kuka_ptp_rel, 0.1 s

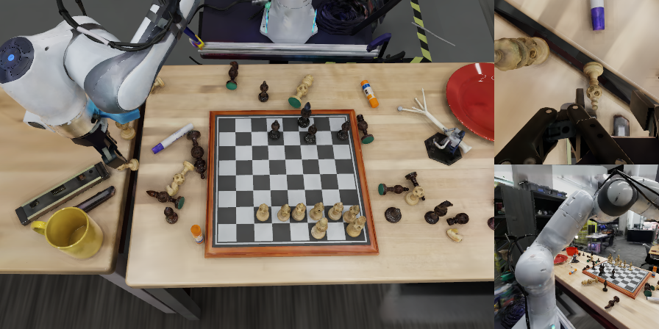R joints -29 39 -16 -76 13 104 11, 533 -435 87, -10 14 -98, 84 54 -1, 47. Camera 947 -159 844, -45 1 -89, 2 100 1

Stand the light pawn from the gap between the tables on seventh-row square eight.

PTP_REL {A1 -0.24, A2 0.28, A3 0.07, A4 -0.01, A5 -0.16, A6 0.42, A7 -0.31}
GRIP(47.6)
